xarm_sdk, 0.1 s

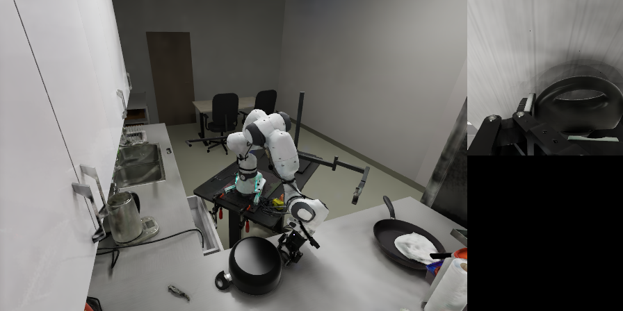R 313 389 12, 47 -34 -81, 58 82 -1, 83. Camera 1088 642 967, -74 -51 -45, -57 82 0
arm.set_servo_cartesian([312.7, 389.3, 11.8, -179.6, 35.6, 145.1])
arm.set_gripper_position(804)

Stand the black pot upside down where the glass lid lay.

arm.set_servo_cartesian([313.0, 387.1, 15.4, -179.5, 35.8, 144.8])
arm.set_gripper_position(413)
